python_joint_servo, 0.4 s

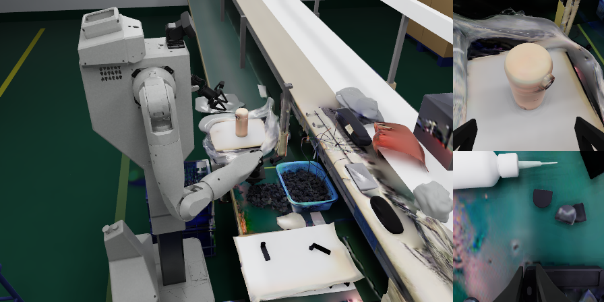R joints -3 -14 34 95 48 -40 71, 432 17 29, 6 36 -93, 99 -17 0, 12. L joints -38 31 31 -118 21 33 35, 397 465 227, 75 -27 -60, -34 -94 -1, 89. Torso joints -186. Base. Head -5 64. Camera -66 -1538 1329, 19 80 -56, 97 -23 0
right.servo_j([-0.059, -0.251, 0.587, 1.653, 0.842, -0.693, 1.232])
right.gripper.move(0.012)
left.servo_j([-0.665, 0.536, 0.544, -2.055, 0.358, 0.576, 0.619])
left.gripper.move(0.089)
torso.move(-0.186)
base.move(0.000, 0.000, 0.000)
head.move(-0.091, 1.123)

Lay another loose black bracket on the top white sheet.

right.servo_j([-0.067, -0.265, 0.551, 1.812, 0.916, -0.745, 1.402])
right.gripper.move(0.000)
left.gripper.move(0.090)
base.move(0.000, 0.000, 0.001)
